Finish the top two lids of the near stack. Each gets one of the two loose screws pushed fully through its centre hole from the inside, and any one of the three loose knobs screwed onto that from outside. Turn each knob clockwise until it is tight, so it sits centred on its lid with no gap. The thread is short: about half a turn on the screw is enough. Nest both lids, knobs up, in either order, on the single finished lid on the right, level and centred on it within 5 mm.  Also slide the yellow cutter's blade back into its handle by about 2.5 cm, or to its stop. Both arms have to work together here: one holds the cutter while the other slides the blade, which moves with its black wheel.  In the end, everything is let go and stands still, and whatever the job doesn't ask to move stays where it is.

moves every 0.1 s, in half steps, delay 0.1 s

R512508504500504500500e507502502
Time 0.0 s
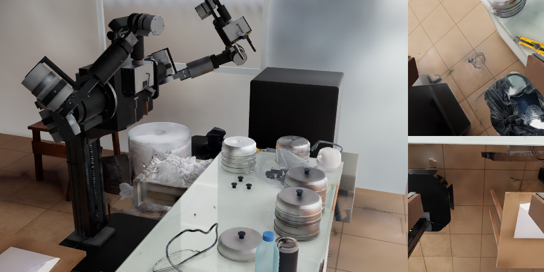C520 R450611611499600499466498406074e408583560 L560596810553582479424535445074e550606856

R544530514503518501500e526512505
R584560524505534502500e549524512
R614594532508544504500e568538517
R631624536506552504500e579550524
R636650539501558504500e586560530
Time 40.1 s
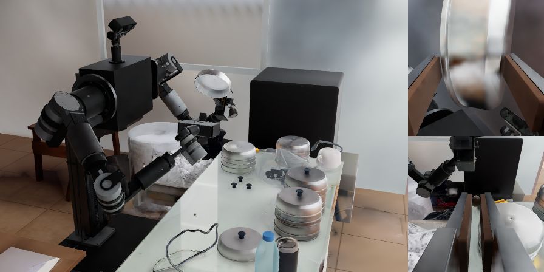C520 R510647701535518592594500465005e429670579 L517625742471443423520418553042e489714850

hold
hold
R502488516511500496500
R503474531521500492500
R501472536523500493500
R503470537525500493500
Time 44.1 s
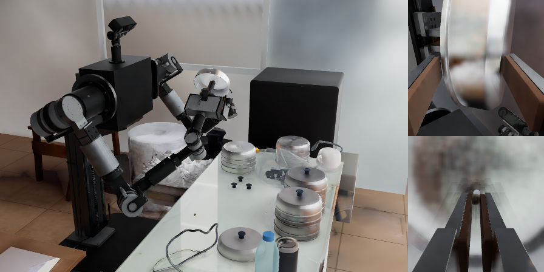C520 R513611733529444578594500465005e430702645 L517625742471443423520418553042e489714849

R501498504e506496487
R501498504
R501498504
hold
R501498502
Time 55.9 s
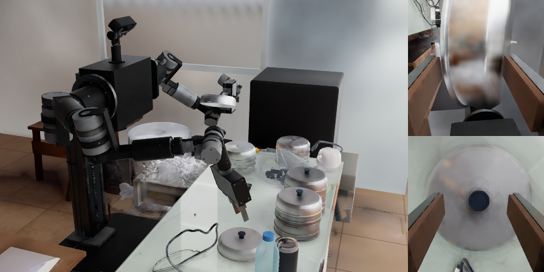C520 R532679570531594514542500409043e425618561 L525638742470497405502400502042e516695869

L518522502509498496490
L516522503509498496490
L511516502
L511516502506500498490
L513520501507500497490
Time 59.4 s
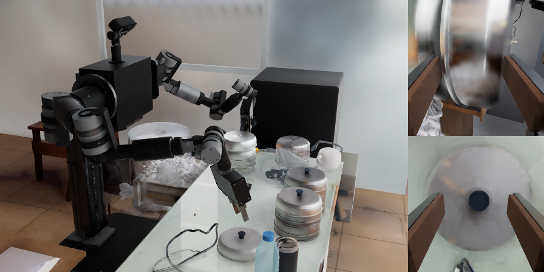C520 R532679570531594514542500409043e425618561 L547675745475537410491407464042e522688872

L500510500
L500510500
L500508500
L500506500
L500506500
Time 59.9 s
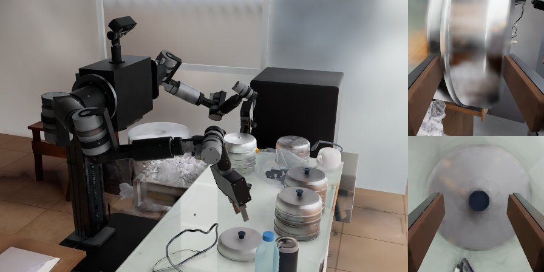C520 R532679570531594514542500409043e425618561 L547677746475537410491407464042e522689872

L500506500
L500506500
L500506500
L500506500
L500504500
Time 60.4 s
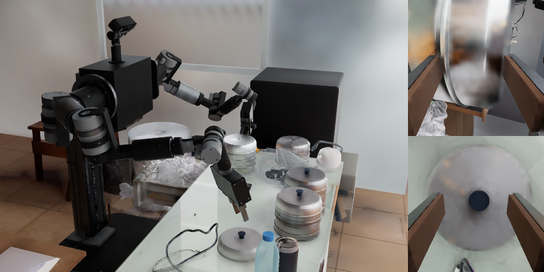C520 R532679570531594514542500409043e425618561 L547679746475537410491407464042e521690873

L500504500
L500506500501500497490
L499506498
L499504498
L500504500
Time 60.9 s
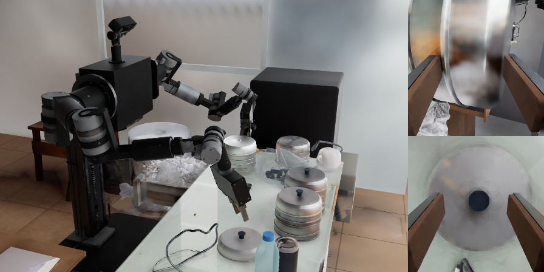C520 R532679570531594514542500409043e425618561 L547680745475538411490407464042e521690873

L500506500
hold
hold
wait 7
L500500500500500500506
hold
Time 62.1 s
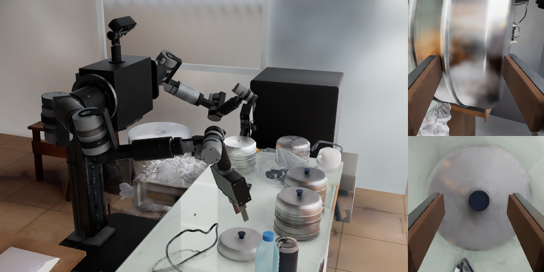C520 R532679570531594514542500409043e425618561 L547680745475538411490407464042e521690873

hold
hold
hold
L500500500500500500515
L500500500500500500515
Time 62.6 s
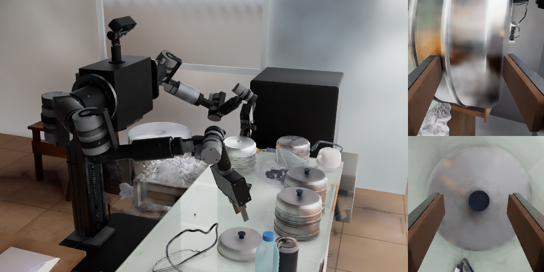C520 R532679570531594514542500409043e425618561 L547680745475537411490407464053e520690873

L500500500500500500506
hold
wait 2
L502500512
L507500523
L507486525
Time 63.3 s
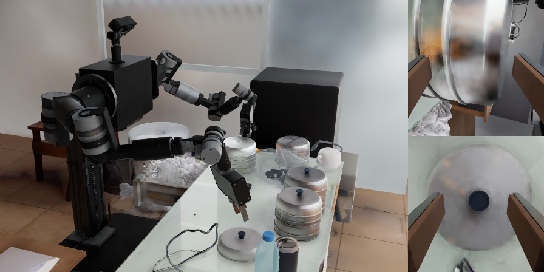C520 R532679570531594514542500409043e425618561 L548680748475537411490407464056e521689874

L507472523
L508456521
L507444519
L505434513
L503430507
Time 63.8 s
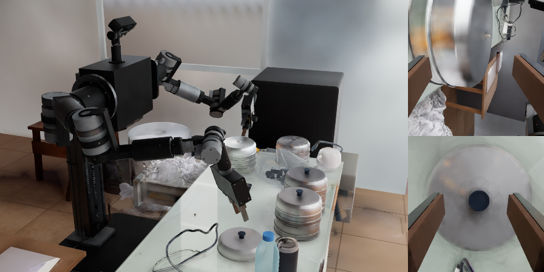C520 R532679570531594514542500409043e425618561 L549668753475538411490407464056e525684876

L500418496
L498410488
L496406484500500500493
L496404482500500500493
L495402481500500500493
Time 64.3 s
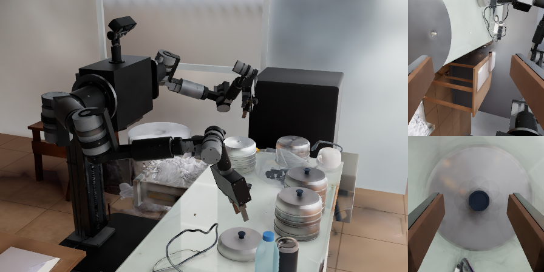C520 R532679570531594514542500409043e425618561 L548642750475538411491407463049e534673870

L496404482499500498495
L496444491
L499484496
hold
hold
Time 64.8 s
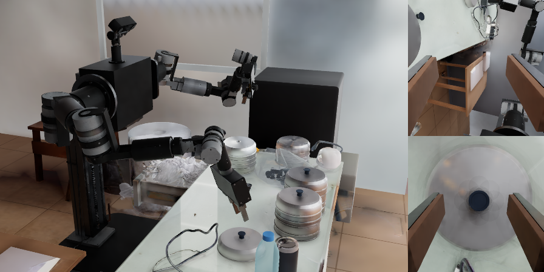C520 R532679570531594514542500409043e425618561 L548633748476538411490407464047e540665862

hold
L502504493e501498491
L507514467504506494500e509494467
L512528436508514486500e517482432
L510540407511518479500e520472401
L503556383519524471500e518462376
L492568371525530465500e512448355
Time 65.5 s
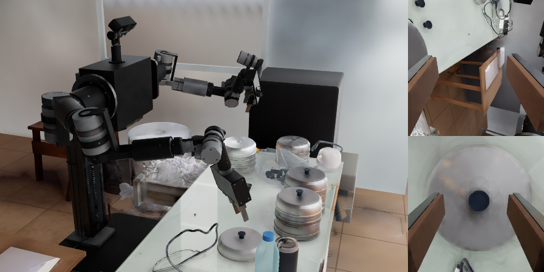C520 R532679570531594514542500409043e425618561 L550645725471554421466417456046e541658840

L483578368530534461500e500438346
L475588375534538455500e485430341
L468588392537542452500e469426343
L470582415542542452500e454424349
L478570440542540452500e444426361
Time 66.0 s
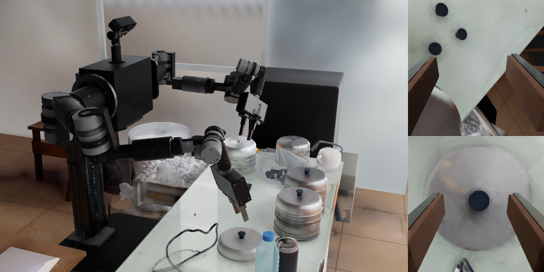C520 R532679570531594514542500409043e425618561 L545669698479588458420459455046e536642803

L485552459541538455500e435434379
L492534478538532460500e434442397
L496518491532526467500e440454420
L501508497525518476500e454468445
L501502497516510486500e470480466
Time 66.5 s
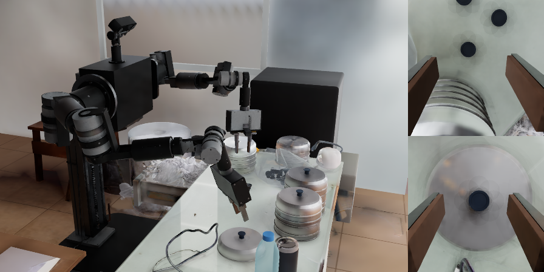C520 R532679570531594514542500409043e425618561 L544676694500599488405497470046e524630781

L499498498504504494500e489494489
hold
hold
hold
hold
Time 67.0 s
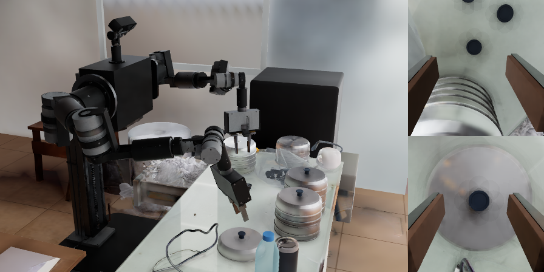C520 R532679570531594514542500409043e425618561 L544677694503599489404500472046e521632779

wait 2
L498540501e501526504
L493612503e504576516
L487626505502502499500e501584519
L489564506e499542509
L496512501
hold
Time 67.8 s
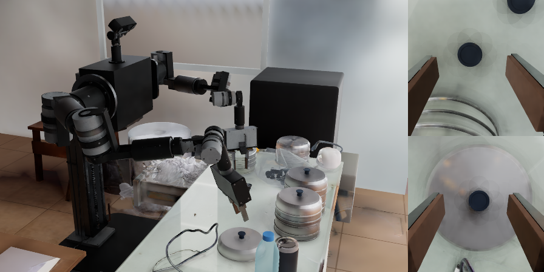C520 R532679570531594514542500409043e425618561 L542695694503599490404500473046e521642781

hold
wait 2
L502524499e499514503
L503568501e494538507
L501576502e494542507
L499538503e497522503
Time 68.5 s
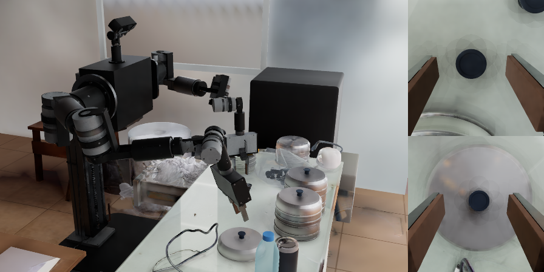C520 R532679570531594514542500409043e425618561 L542705694503599490404501473046e521645781

L501508502
hold
hold
hold
L500500500500500500460
L500500500500500500460
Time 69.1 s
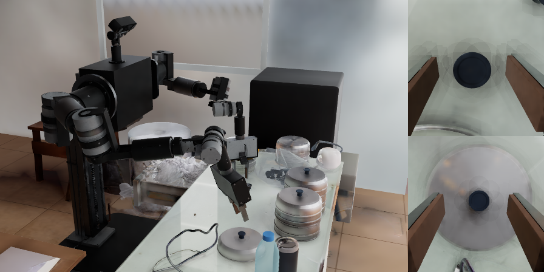C520 R532679570531594514542500409043e425618561 L542706694503599490404501473024e520647781

L500500500500500500476
L500500500500500500478
L500500500500500500478
L500500500500500500478
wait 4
L499468503
L500436506
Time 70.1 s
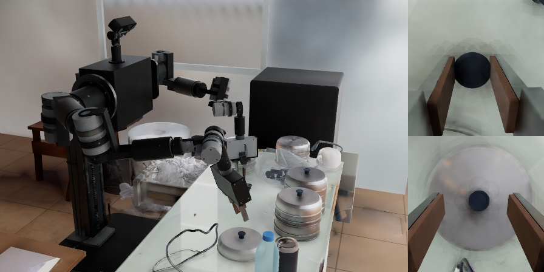C520 R532679570531594514542500409043e425618561 L542703695503599490404500473023e520646781

L502428510
L500432513e502488499
L501434515e499490498
L499438513
L503434514
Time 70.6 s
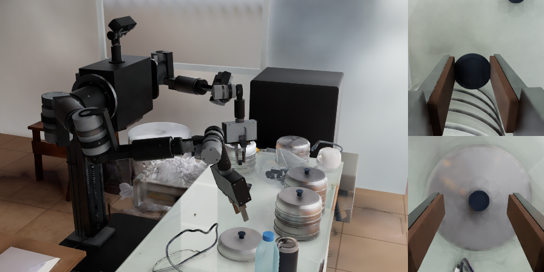C520 R532679570531594514542500409043e425618561 L542685699503599490404500473023e523639782

L501434515
L501434515
L501434515
L501462508
L500490500
